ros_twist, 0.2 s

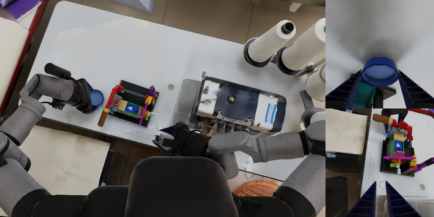R 240 4 140, 28 68 -67, 96 -20 20, 21. L 394 283 28, 6 -21 -98, 96 27 0, 72. Camera 145 -1 1159, 18 0 -98, 0 -100 0

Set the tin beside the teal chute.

right_twist: {linear: {x: 0.000, y: 0.000, z: 0.000}, angular: {x: 0.00, y: 0.00, z: 0.00}}
right_gripper: {position: 0.022}
left_twist: {linear: {x: -0.003, y: -0.019, z: -0.002}, angular: {x: -0.01, y: -0.01, z: -0.14}}
left_gripper: {position: 0.031}
